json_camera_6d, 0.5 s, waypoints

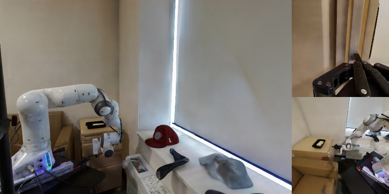R -429 392 1401, -43 -12 90, 2 -99 -12, 0. Camera 521, 2 -99 -12
{"arm": {"position": [-0.429, 0.392, 1.401], "rotation": [-0.905, 0.039, -0.424, 0.015, -0.992, -0.124], "gripper": 0.000}}

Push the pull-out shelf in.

{"arm": {"position": [-0.435, 0.400, 1.408], "rotation": [-0.892, 0.025, -0.450, 0.026, -0.994, -0.108], "gripper": 0.000}}
